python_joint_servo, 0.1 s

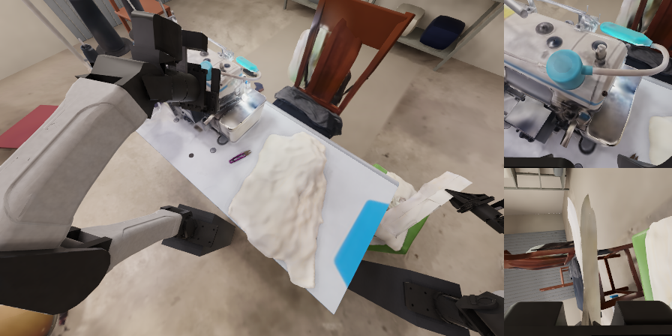R joints -46 164 100 8 -67 38, 446 -628 -119, 82 48 -32, -29 -14 -95, 11. L joints 0 72 72 -41 -1 -1, 338 406 232, 75 2 -66, 3 -100 0, 74. Camera 33 181 586, 38 10 -92, 26 -96 0
right.servo_j([-0.811, 2.865, 1.750, 0.146, -1.177, 0.662])
right.gripper.move(0.011)
left.servo_j([0.006, 1.255, 1.248, -0.714, -0.019, -0.009])
left.gripper.move(0.074)

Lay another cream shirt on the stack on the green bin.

right.servo_j([-0.800, 3.046, 1.946, 0.100, -1.098, 0.639])
right.gripper.move(0.000)
